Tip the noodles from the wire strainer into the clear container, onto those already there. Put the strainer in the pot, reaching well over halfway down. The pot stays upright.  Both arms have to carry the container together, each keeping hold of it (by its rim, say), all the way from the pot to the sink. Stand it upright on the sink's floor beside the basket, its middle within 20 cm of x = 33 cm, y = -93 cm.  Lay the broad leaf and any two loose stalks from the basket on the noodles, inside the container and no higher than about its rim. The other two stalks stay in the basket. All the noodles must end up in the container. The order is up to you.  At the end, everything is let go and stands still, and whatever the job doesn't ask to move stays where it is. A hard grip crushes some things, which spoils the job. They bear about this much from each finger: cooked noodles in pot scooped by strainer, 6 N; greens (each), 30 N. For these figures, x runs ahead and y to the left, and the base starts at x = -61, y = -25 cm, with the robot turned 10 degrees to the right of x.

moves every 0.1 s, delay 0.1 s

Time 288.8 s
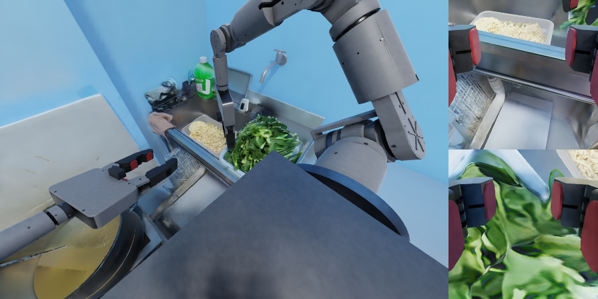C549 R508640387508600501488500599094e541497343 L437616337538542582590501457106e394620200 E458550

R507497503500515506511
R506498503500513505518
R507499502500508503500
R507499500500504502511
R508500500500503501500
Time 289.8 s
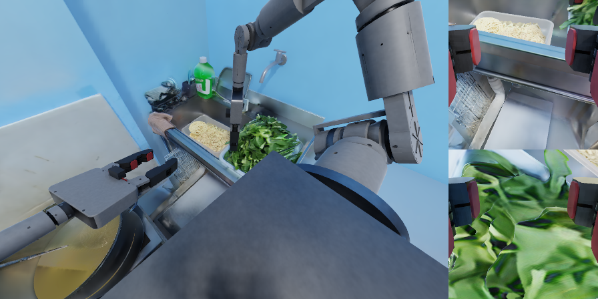C549 R514639388500600500509500600106e552492344 L437616337538542582590501457106e394620200 E458550

R504500499
R504500500
R504500500
R504500500
R503500500
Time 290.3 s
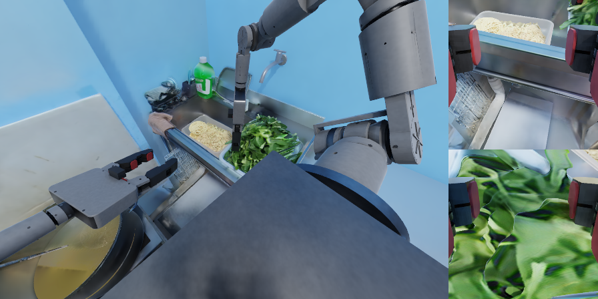C549 R517640388500600500509500600106e554491343 L437616337538542582590501457106e394620200 E458550

R503500500
R503501500
hold
R500500500500500500484
R500501500500500500484
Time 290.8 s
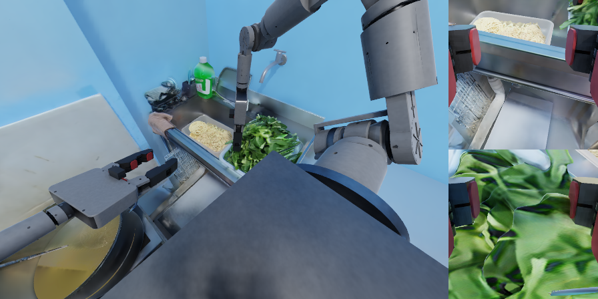C549 R518640388500600500509500600085e554491344 L437616337538542582590501457106e394620200 E458550

R500501500500500500487
R500501500500500500490
R500502500500500500494
R500502500500500500480
R500502500500500500496
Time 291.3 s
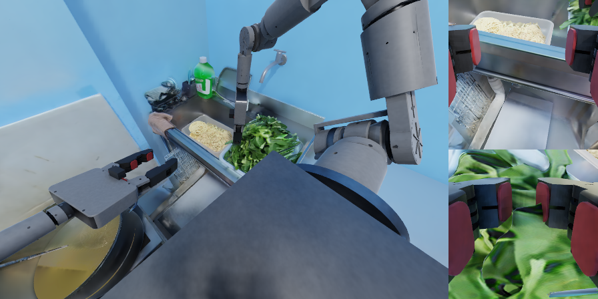C549 R518640388500600500509500600060e554491344 L437616337538542582590501457106e394620200 E458550

R500502500500500500479
R500502500500500500482
R500502500500500500490
R500502500500500500514
R500502499499500500490
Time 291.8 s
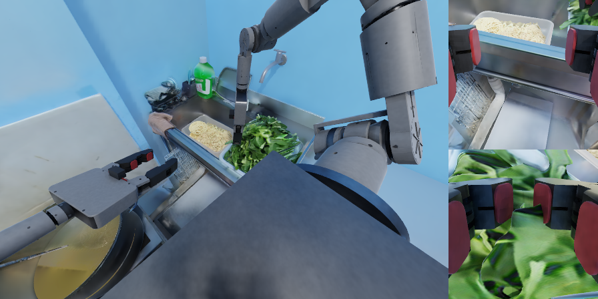C549 R518641388500600500509500600025e554492344 L437616337538542582590501457106e394620200 E458550

R500503500500500500478
hold
hold
hold
hold
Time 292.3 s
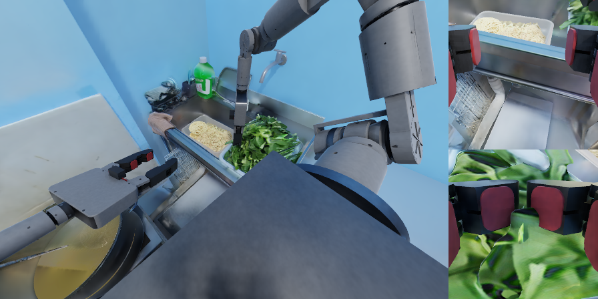C549 R518642388500600500509500600001e554492344 L437616337538542582590501457106e394620200 E458550

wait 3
R498497500
R496494500
R495491500
R494489501
R494490500
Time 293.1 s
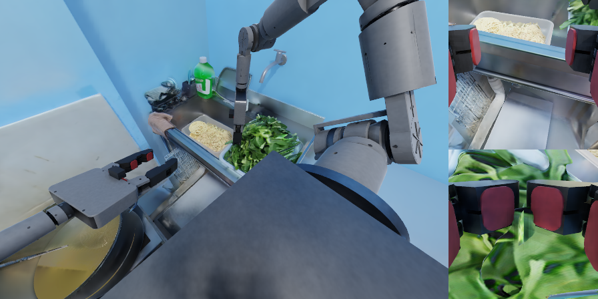C549 R517639388501600500510500600001e553492344 L437616337538542582590501457106e394620200 E458550

R495490500
R495488501
R495487501
R495486501
R497491501
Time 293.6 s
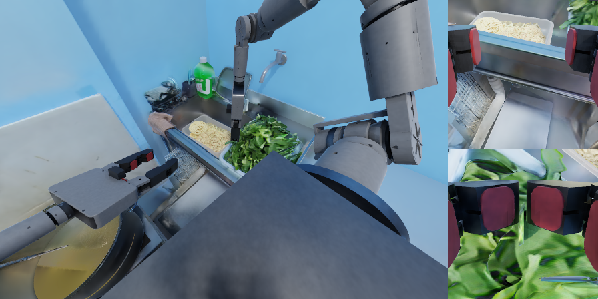C549 R515633389501600500510500600001e553491342 L437616337538542582590501457106e394620200 E458550

R497491501
R497488502
R496486502
R496486502
R496487501
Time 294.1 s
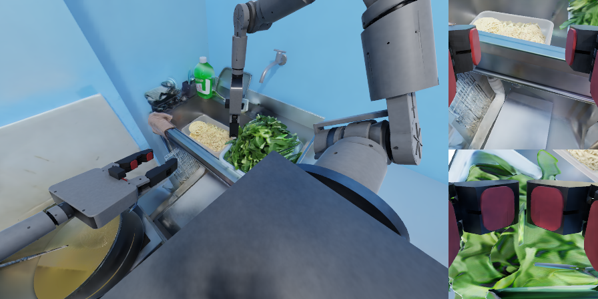C549 R513627390501600500510500600001e552490341 L437616337538542582590501457106e394620200 E458550

R497491501
R499496500
hold
hold
hold
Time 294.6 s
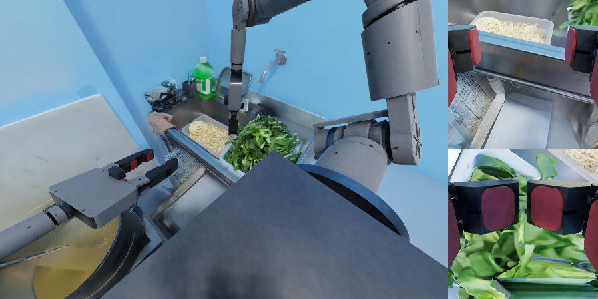C549 R512624390501600500510500600001e552490341 L437616337538542582590501457106e394620200 E458550

R496501505500501501499
R493501509
R491501511500502502499
R491501510501502502499
R491501511501502502499
R494501507
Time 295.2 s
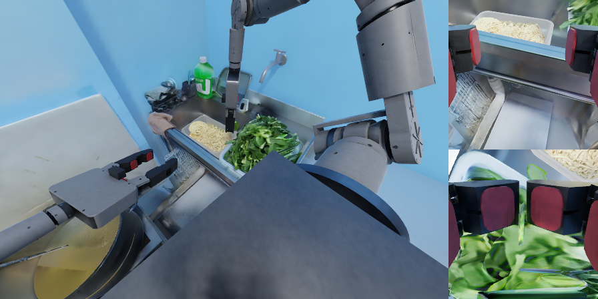C549 R508624395498600501512499599001e551492343 L437616337538542582590501457106e394620200 E458550

R494502507500501501499
R492502510500502502499
R492502510501503502499
R492503511501503502499
R492503511
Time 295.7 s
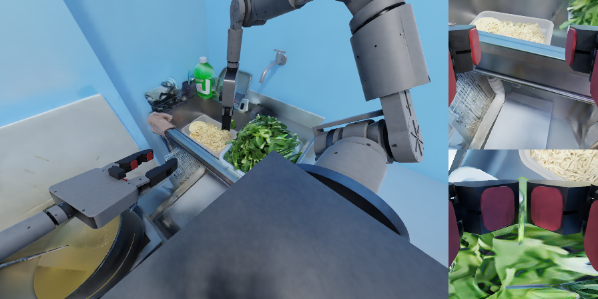C549 R504625400495600502516499599001e550495346 L437616337538542582590501457106e394620200 E458550

R491503511501502502499
R491503511501502502499
R493502509500502501499
R495504509500502502499
R495507509501503503499
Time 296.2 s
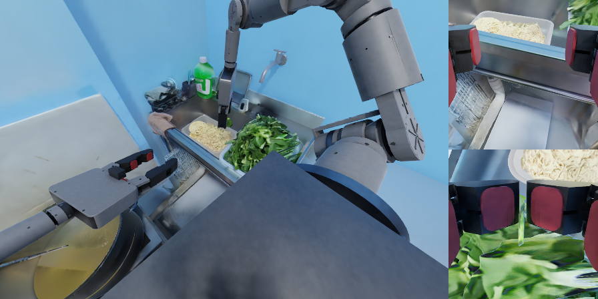C549 R499627406491600504520498598001e548497349 L437616337538542582591501457106e394620200 E458550

R495508510502503503499
R495508510501503502499
R495508511501503502499
R495509510501503503499
R495508511501503503499
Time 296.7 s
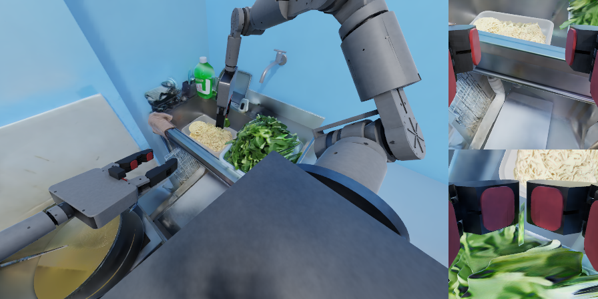C549 R497631411487599507525497597001e549499351 L437616337538542582590501457106e394620200 E458550

R496507508501503502499
R497508508501503502499
R498510508501503503499
R497510509501503503499
R497511509501503503499
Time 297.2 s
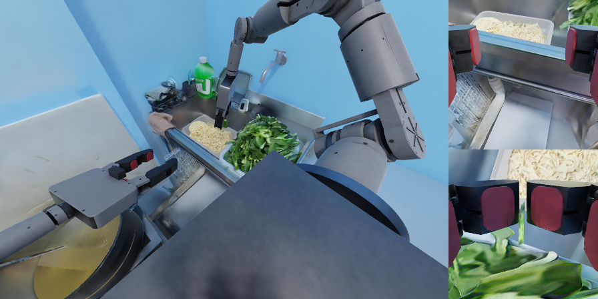C549 R496636415483598509531497595001e551500354 L437616337538542582590501457106e394620200 E458550

R498511509501503503499
R498510509501504503499
R498510508501504503499
R498509508501503502499
R498509508501502502499
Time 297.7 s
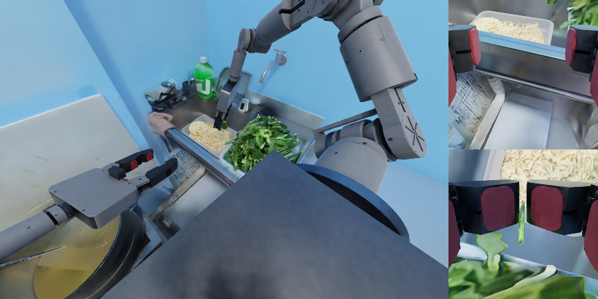C549 R494642420479597512537496593001e553502357 L437616337538542582590501457106e394620200 E458550

R497511508501503503499
R498511509501503503499
R498511509501503503499
R497510509502503503499
R498510508501503502499
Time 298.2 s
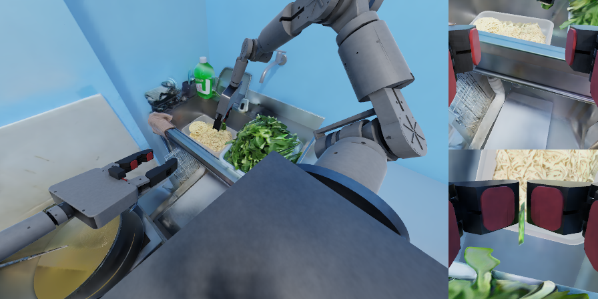C549 R493647424475596515542497591001e555505359 L437616337538542582590501457106e394620200 E458550

R498511509501503502499
R498510507501503503499
R498509507501503503499
R498511508501503502499
R498512508501503502499
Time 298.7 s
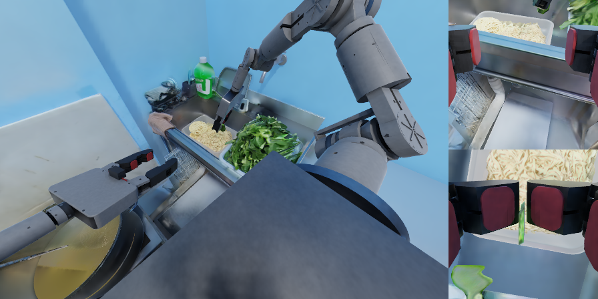C549 R492653429471594519548497588001e557508363 L437616337538542582590501457106e394620200 E458550

R498512507501503502499
R498512507501503503499
R498511508501503503499
R499512508501503502499
R499508505
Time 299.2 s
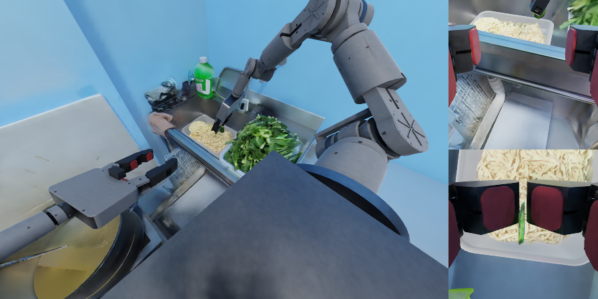C549 R490659433468592522553498585001e558512367 L437616337538542582590501457106e394620200 E458550

R499509504501501502499
R499512505501502502499
R499512506501502502499
R499513505500502502499
R499513506500502502499
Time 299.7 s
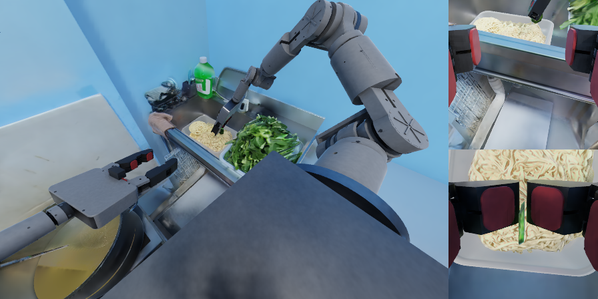C549 R490665435466591524555499583001e560516370 L437616337538542582590501457106e394620200 E458550

R499514505501502501499
R499511505
R499511504501502501499
R499512503
R499513505500501502499
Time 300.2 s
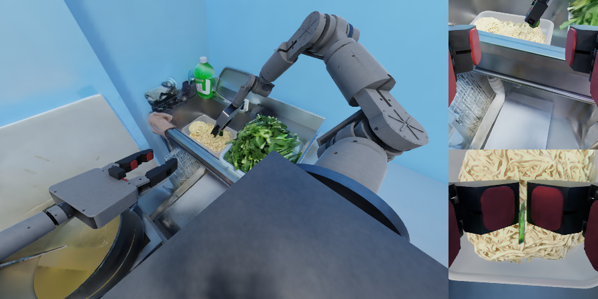C549 R489672437465590527558499581001e561522373 L437616337538542582590501457106e394620200 E458550

R499514504500501502499
R500513504501502501499
R499511503
R499507503
R500507502500501501499
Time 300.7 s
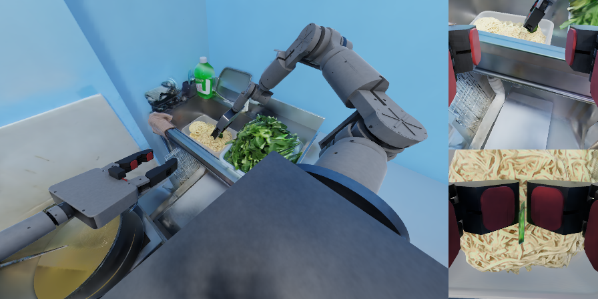C549 R488678438463589527559500581001e563528376 L437616337538542582590501457106e394620200 E458550

R500508502
R501509502
R500507501
R499506501
R499505501
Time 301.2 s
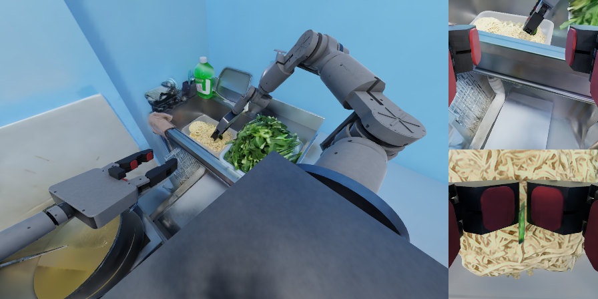C549 R488682439463589528560500580001e564531378 L437616337538542582590501457106e394620200 E458550

R500505501
R500504501
R500503501
R500503501
R499503501
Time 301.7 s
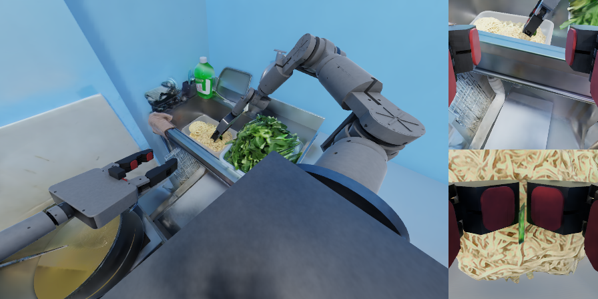C549 R488684439463589528560500580001e563533378 L437616337538542582590501457106e394620200 E458550

R499503501
R500503500
R500502500
R500502500
R500502501
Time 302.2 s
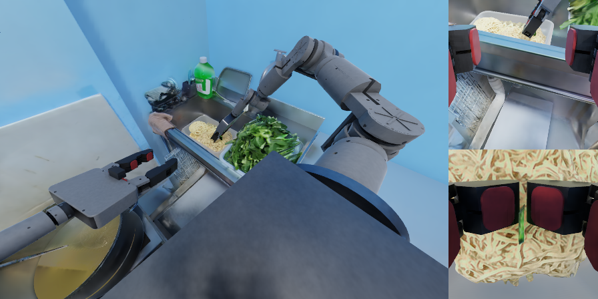C549 R488685439463589528560500580001e563535379 L437616337538542582590501457106e394620200 E458550

R500502501
R499502501
R499502500
R500502500
R500502501
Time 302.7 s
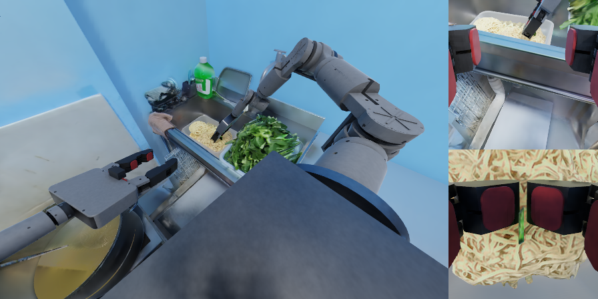C549 R488686440463588528560500580001e563536379 L437616337539542582590501457106e394620200 E458550

R500503501
R500503500
hold
hold
hold
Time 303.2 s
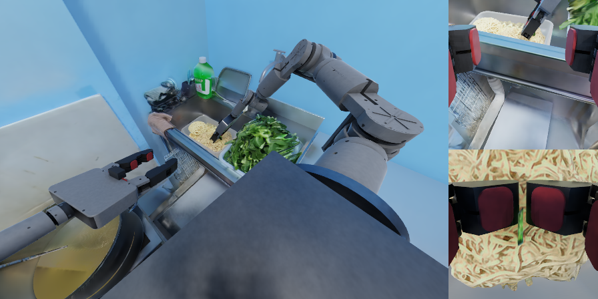C549 R487687440462588528560501580001e563536379 L437616337538542582590501457106e394620200 E458550

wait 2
R500500500500500500514
R501501500500500500513
R501501500500500500512
hold
R500500500500500500511
hold
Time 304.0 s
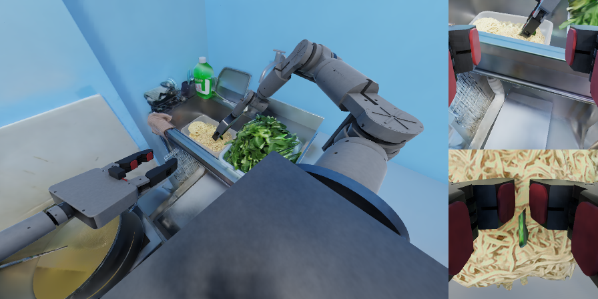C549 R488687442462588529561500579016e563537379 L437616337538542582590501457106e394620200 E458550

hold
R500500500500500500505
R500500500500500500507
R500500500500500500511
R500499500500500500506
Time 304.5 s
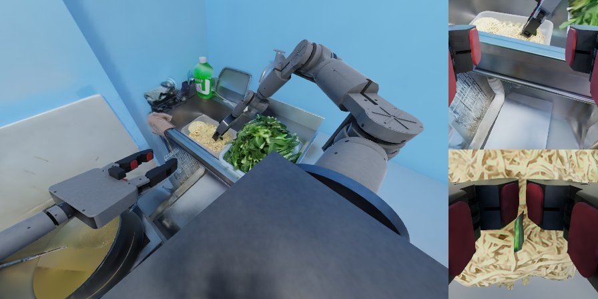C549 R488687441462588528561500580010e563537379 L437616337538542582590501457106e394620200 E458550

R500499500500500500506
R500500500500500500506
R500499500500500500526
R500498500500500500526
R500496500500500500524
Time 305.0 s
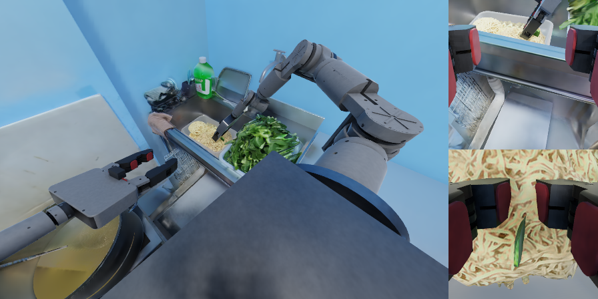C549 R488687441463588528561500580024e563536379 L437616337538542582590501457106e394620200 E458550

R501496499500500500531
R500492499500500500525
R501488499500500500527
R501486499500500500522
R501485500500500500524
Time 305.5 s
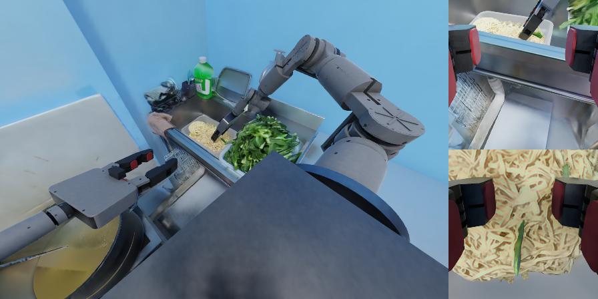C549 R489682441463588528561500579090e564532378 L437616337538542582590501457106e394620200 E458550

R501486499
R501485499
R501485499500500500513
R501485499500500500521
R500486499
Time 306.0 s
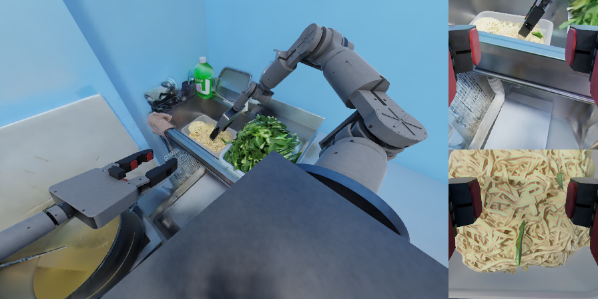C549 R489675440463588528561500579106e564526376 L437616337538542582590501457106e394620200 E458550

R501486499
R501488499
R500494500
hold
hold
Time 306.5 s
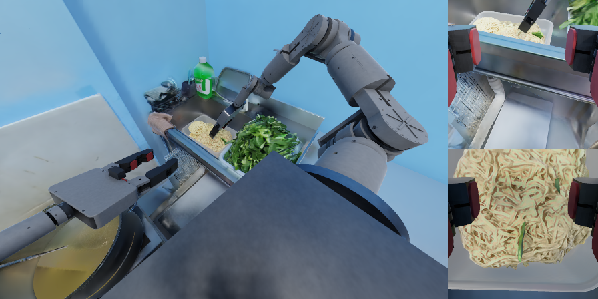C549 R489670440463588528561501579106e564522374 L437616337538542582590501457106e394620200 E458550

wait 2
R501494498500500500492
R503488496500500499492
R502486496499500499507
R502486496499500499505
R503487496
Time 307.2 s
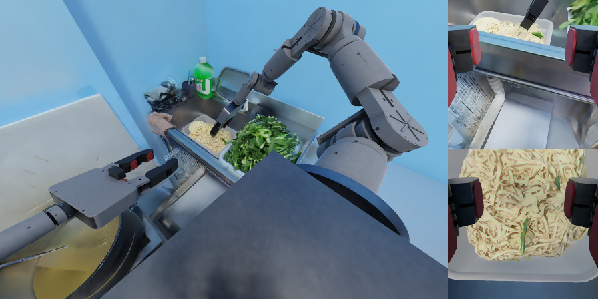C549 R490666437464589527561501579094e563518371 L437616337538542582590501457106e394620200 E458550

R501490497500500499505
R501490497499500499496
R502488496499500499486
R502487496499500499506
R502486496499500499508
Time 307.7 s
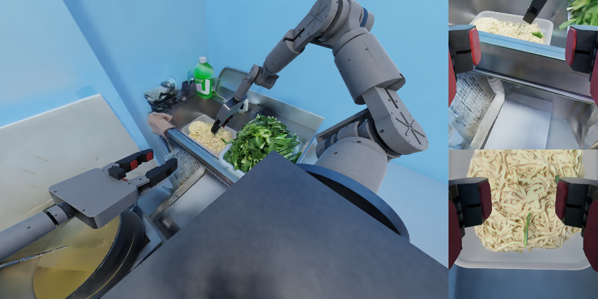C549 R491659436465590526561501579091e562512368 L437616337538542582590501457106e394620200 E458550

R502486495
R502486496499500499505
R503487496499500498511
R502489495
R502488496499500499492
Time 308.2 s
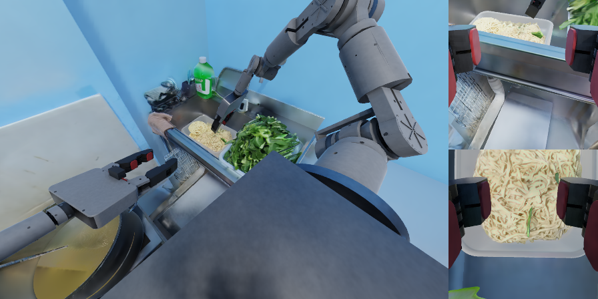C549 R492653434467591525561501579076e560507363 L437616337538542582590501457106e394620200 E458550

R503487496
R504487494499500498507
R504488495
R504488495499499499511
R503487494499500499500
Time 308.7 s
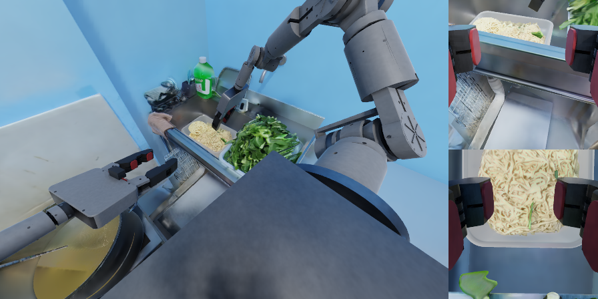C549 R494646431469592523561501579078e559503359 L437616337538542582590501457106e394620200 E458550

R504487494499500498500
R503488496499500498511
R504490495499500499491
R505490493499500499486
R505489493499500498512
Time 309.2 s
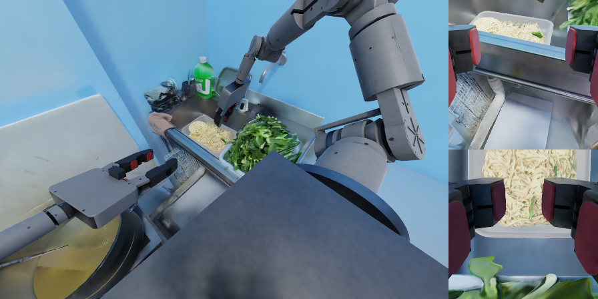C549 R496640428472594521562501579064e559499356 L437616337538542582590501457106e394620200 E458550

R505489492498500498506
R506490492498500498500
R506490492499500498510
R506489492499500498505
R505490494
